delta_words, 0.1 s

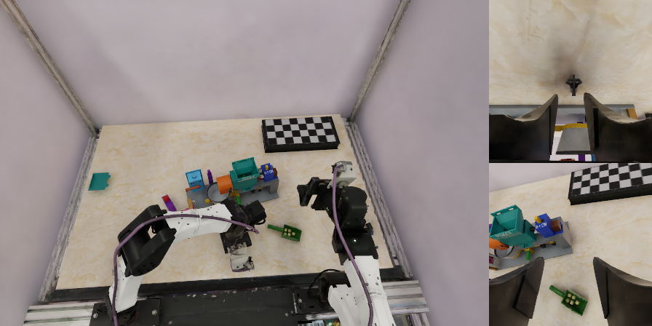R 201 757 428, -26 29 92, 94 30 17, 70. L -48 955 368, -4 99 10, -95 -1 -31, 39. Camera 983, 0 83 56, 100 0 0

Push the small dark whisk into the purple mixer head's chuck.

R tipaway 0 open 1 L left 4 down 12 away 1 ccw 1 close 1
